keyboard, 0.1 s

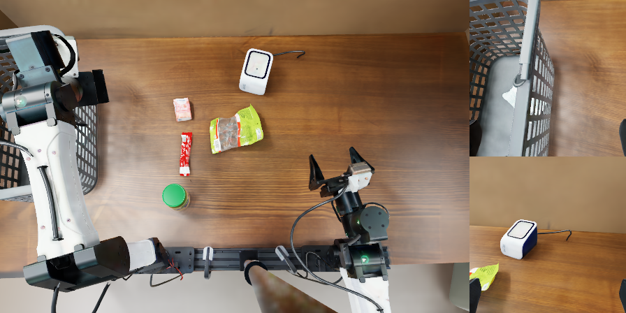R 243 701 222, -19 4 98, 98 3 19, 104. L -359 567 343, -36 74 57, 93 27 23, 97. Camera 893, 0 95 30, 100 0 0

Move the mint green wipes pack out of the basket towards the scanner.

L> a14 r1 s1 q2 l2
